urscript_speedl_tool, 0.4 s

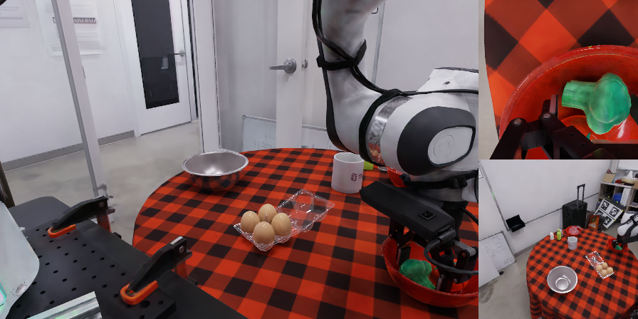R 302 391 430, 1 100 0, -35 0 94, 74. Camera 416, -1 36 93, 100 3 0

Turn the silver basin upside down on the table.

speedl(in_tool([0.060, 0.110, -0.140, 0.13, -0.17, -0.19]), a=5)
rq_move(41)
